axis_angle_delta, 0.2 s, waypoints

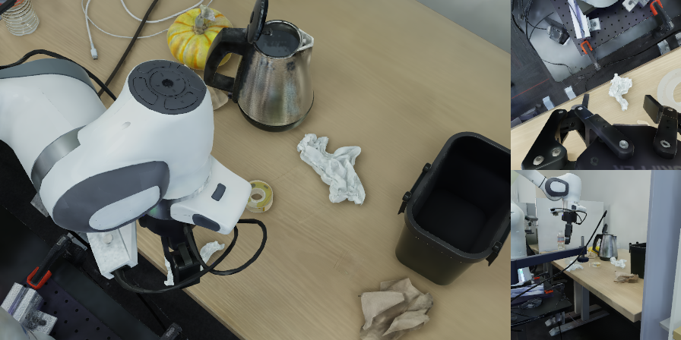R 241 -113 164, -14 3 -99, 49 87 -4, 80. Camera 67 -395 965, 38 30 -88, 62 -78 0

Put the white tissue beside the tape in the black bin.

position: 1.1 0.9 -2.9; rotation: -0.12 -0.28 -0.95 15.3; gripper: 7.9
